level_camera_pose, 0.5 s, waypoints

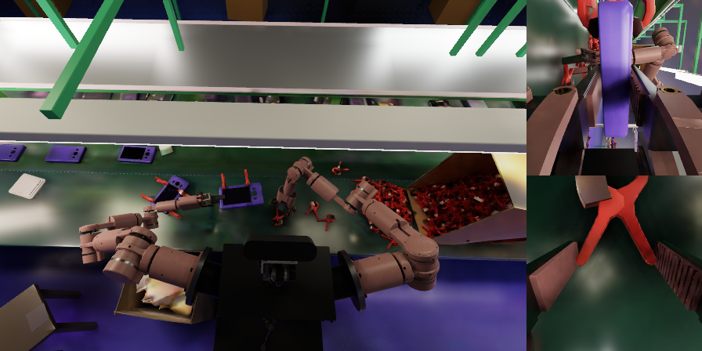R 96 1233 460, -9 99 -14, -86 -1 51, 65. L -189 1088 473, 99 0 15, 0 -100 0, 22. Camera 1253, 0 88 48, 100 0 0
R524808365491599486414499551065 L453772368599500515500400500022

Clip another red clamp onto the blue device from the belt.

R509799350464587467433500574000 L454772369599500515500400500000
